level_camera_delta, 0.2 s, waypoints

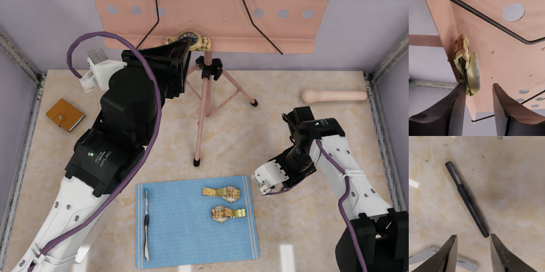R 244 851 250, -14 98 -10, -52 2 86, 35. L -43 459 360, 15 15 98, 3 -99 15, 28. Camera 929, 0 92 38, 100 1 0

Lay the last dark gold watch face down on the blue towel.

R500499501501500500501 L500504501499500500500
